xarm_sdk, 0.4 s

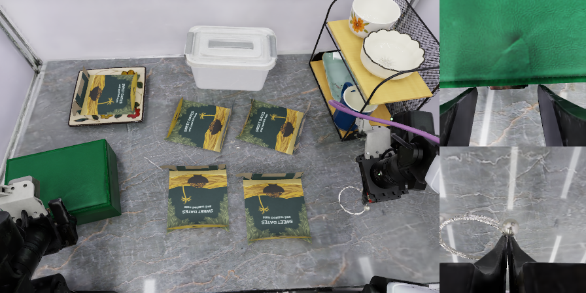R 227 -336 65, 24 3 -97, 14 -99 0, 3. L 164 346 76, 77 19 -62, 24 -97 0, 58. Camera -2 -8 707, 49 1 -87, 0 -100 -1
right.set_servo_cartesian([226.6, -335.5, 65.0, 179.8, -14.0, 8.3])
right.set_gripper_position(27)
left.set_servo_cartesian([163.8, 346.0, 76.5, 180.0, -52.0, 13.8])
left.set_gripper_position(582)

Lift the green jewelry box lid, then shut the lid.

right.set_servo_cartesian([243.0, -283.0, 92.2, 174.7, -20.3, 32.2])
right.set_gripper_position(0)
left.set_gripper_position(567)
